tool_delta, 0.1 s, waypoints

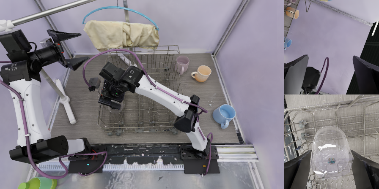R -147 628 326, -56 83 8, 10 -2 99, 71. L -242 387 433, 67 21 71, -7 -94 35, 89. Camera 856, -1 87 50, 100 1 0

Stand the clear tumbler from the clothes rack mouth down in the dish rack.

R511496510500500501459 L500500500499501500500
